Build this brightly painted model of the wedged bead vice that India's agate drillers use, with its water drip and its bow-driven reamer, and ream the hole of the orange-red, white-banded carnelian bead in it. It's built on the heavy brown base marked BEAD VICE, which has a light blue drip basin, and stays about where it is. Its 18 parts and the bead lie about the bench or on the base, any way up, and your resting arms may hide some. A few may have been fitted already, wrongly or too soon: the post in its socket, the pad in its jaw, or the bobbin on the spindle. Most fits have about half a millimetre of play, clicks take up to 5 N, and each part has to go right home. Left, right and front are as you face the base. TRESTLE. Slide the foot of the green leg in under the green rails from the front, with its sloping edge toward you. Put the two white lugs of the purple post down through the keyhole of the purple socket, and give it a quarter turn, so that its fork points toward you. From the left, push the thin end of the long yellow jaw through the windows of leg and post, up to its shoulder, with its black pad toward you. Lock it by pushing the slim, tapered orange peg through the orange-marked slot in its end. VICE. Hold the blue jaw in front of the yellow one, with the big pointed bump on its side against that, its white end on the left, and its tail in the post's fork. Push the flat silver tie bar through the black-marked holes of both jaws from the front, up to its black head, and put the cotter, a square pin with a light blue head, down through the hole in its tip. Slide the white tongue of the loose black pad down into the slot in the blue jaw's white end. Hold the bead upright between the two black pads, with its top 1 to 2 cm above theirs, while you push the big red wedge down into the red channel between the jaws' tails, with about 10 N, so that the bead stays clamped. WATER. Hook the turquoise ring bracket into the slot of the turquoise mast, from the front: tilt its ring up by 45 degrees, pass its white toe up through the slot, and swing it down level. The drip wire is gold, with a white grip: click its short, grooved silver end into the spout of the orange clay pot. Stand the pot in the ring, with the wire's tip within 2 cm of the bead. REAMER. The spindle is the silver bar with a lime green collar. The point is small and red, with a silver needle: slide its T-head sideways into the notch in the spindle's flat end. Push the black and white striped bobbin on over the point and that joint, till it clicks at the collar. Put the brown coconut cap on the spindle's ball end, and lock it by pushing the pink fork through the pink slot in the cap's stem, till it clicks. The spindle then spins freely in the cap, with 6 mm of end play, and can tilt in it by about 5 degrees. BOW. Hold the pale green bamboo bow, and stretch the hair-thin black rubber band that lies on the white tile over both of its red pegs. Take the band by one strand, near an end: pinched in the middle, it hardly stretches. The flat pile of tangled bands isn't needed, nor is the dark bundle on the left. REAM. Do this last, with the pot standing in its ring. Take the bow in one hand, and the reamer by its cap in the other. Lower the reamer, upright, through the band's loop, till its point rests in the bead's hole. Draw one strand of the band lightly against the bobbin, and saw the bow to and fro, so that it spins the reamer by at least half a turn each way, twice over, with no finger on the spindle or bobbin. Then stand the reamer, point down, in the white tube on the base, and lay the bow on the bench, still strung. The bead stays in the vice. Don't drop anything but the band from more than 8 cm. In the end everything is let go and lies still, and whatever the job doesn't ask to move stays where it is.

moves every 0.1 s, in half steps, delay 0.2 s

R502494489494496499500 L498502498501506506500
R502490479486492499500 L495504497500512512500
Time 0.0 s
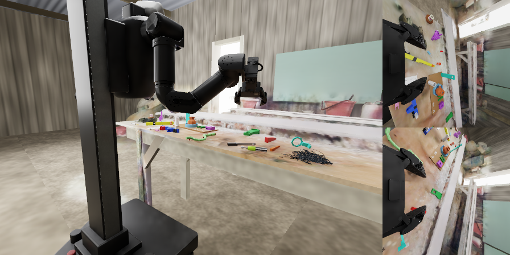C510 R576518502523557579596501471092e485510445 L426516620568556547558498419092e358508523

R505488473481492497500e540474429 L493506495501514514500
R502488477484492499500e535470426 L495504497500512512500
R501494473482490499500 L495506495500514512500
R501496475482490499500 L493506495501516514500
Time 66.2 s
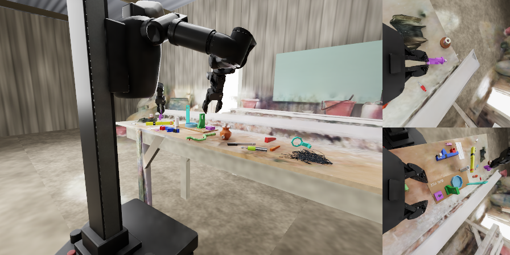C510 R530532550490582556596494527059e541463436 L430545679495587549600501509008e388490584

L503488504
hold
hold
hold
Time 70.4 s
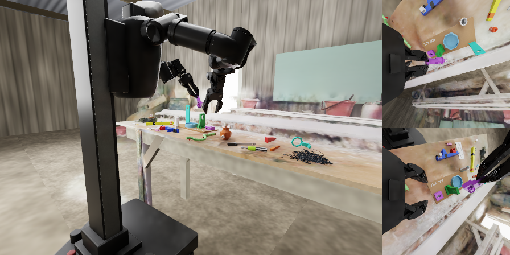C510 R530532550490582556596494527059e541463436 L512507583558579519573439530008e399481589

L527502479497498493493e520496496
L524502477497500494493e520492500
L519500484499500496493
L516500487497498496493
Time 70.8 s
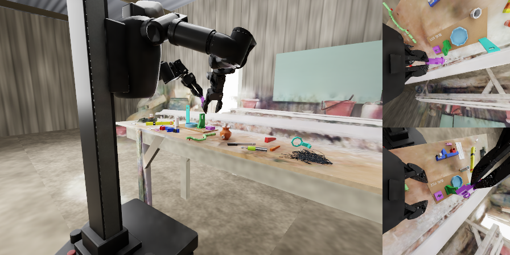C510 R530532550490582556596494527059e541463436 L518507577563576517569436533008e403483587

L514502487497498496493
L511502492
L509504492500500498493e505492505
L509502494499500496493e505490505
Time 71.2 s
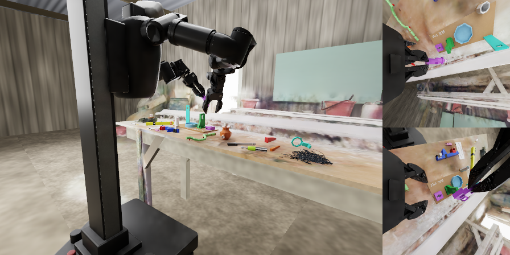C510 R530532550490582556596494527059e541463436 L521506575565575516567435534008e406483586

L507500495
L507502497500498498493
L506502497
hold
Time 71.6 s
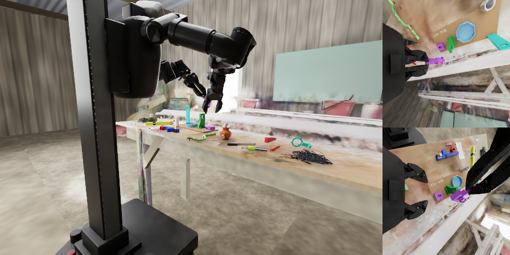C510 R530532550490582556596494527059e541463436 L523506573566574515566433535008e407482586

hold
hold
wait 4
R500500500500500500488
R500500500500500500488
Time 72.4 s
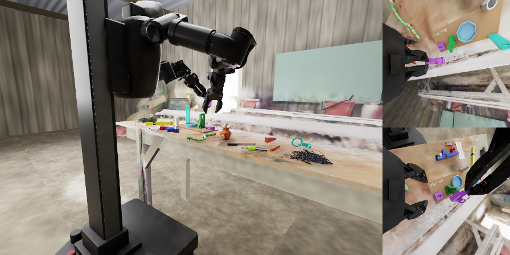C510 R530532550490582556596494527059e541463436 L523507573566573516565433535008e408482585

R500500500500500500491
hold
hold
hold
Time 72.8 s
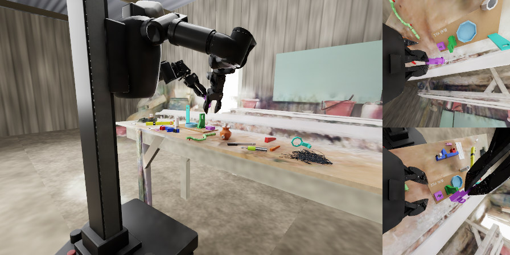C510 R530532550490582556596494527049e541463436 L523507573566573516565433535008e408482585

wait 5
R503500504501500496500e500502502
R513500516506498489500e500502502
R522496532513494481500e498504502
R525490546520492474500e498504500
R518484554525488469500e498506500
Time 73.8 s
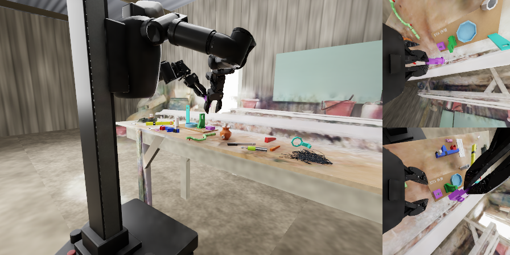C510 R532532553494581559595486528048e541464436 L523507573566573516565433535008e408482585

R506478556526482465500e498506500
R493470552526478465500e498506500
R477464551526476467500e498506498
R465464543525478471500e498506498
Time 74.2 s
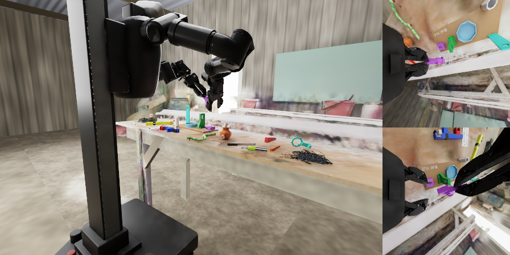C510 R537526565506568573585458532048e540465436 L523507573566573516565433535008e408482585

R457470532522478478500e498506498
R459476522517482483500e498504498
R475490509508490490500e500502500
R488498502502496498500e500500500
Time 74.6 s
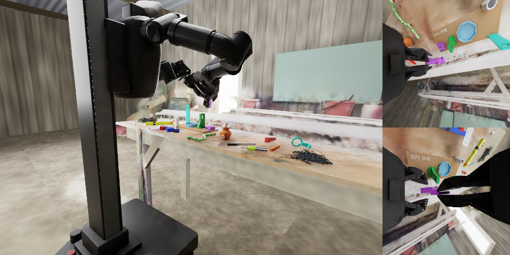C510 R530518574506552585569436534048e540466436 L523507573566573516565433535008e408482585

hold
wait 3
R499502506
R500506512502498500500
R501508514
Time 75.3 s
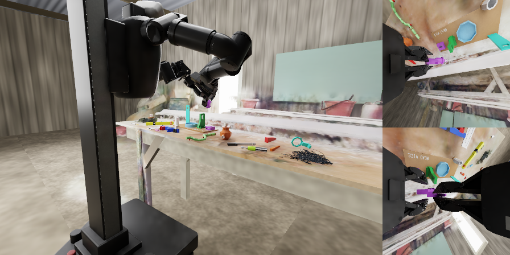C510 R528517575505550587566434535048e540466436 L523507573566573516565433535008e408482585

R502510510
R500506510
R501506508
R501506508
